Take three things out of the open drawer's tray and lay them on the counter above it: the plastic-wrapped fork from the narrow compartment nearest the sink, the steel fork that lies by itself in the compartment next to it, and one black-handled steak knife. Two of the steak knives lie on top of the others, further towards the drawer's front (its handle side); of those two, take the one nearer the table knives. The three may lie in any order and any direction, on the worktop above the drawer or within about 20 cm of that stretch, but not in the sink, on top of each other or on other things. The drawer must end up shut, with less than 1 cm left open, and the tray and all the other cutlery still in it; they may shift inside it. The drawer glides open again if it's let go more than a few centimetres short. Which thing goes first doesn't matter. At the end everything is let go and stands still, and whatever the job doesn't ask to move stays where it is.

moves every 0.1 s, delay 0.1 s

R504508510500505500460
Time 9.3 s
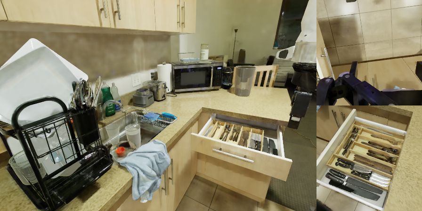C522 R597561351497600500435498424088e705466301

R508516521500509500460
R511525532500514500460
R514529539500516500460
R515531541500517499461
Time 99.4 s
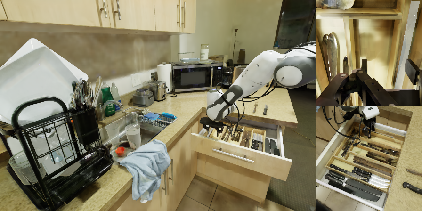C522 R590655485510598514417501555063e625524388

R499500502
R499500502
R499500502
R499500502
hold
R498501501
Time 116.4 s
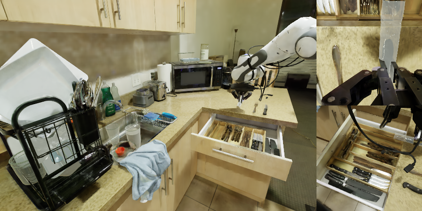C522 R648610518512598517417500555011e650504395

R528503522501500499490
R532502525503500498490
R526502520
R529506522503500497490
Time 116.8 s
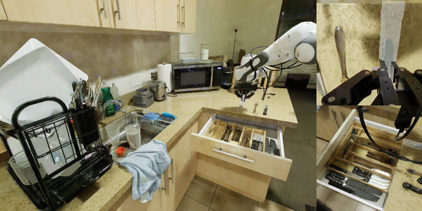C522 R656610524513597520417500556011e654509398

R528510522503499497490
R528512523504499497490
R523510519503499497490
R518513515503499498490
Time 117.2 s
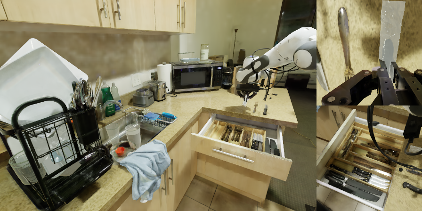C522 R663613529515596522417500556011e656514401

R512514511
R509514509
R508513507
R507511507
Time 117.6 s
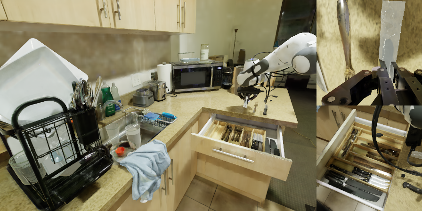C522 R666617531516596523417500556011e658518402

R507509506
R506508505
R505508505
R505508504
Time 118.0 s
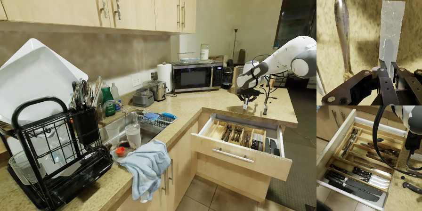C522 R666620532516596524417501555011e658521403

R505506504
R505503504
R505501504501501500522
R505499504501501500522
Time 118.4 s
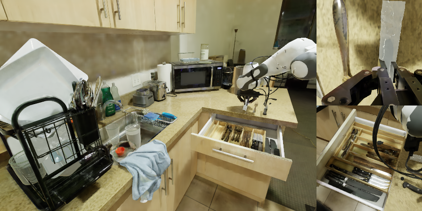C522 R667622532517596524416501555011e658522403

R505499503501501500522
R505499502500501500512
R505500502
R503500501
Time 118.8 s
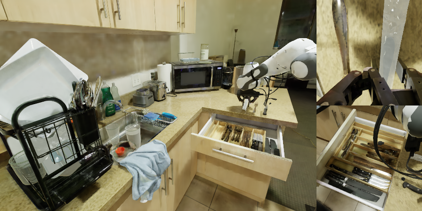C522 R667622533517596524417501555032e658523404

hold
hold
hold
hold
